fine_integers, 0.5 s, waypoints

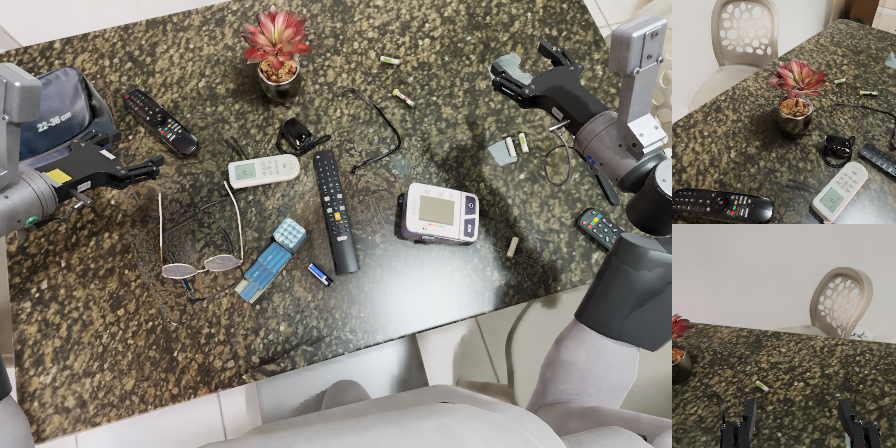R 464 -331 237, 93 23 -27, 24 -97 -1, 70. L 467 226 189, 56 -55 -62, -70 -72 0, 70. Camera 146 3 748, 27 -6 -96, -21 -98 0
46406,-33074,23722,-23787,-2802,-17922,7040,46667,22576,18931,23785,-9618,11500,7040

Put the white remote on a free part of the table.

46406,-33073,23722,-23787,-2802,-17922,7040,47125,14476,13348,22951,-15643,6262,7040
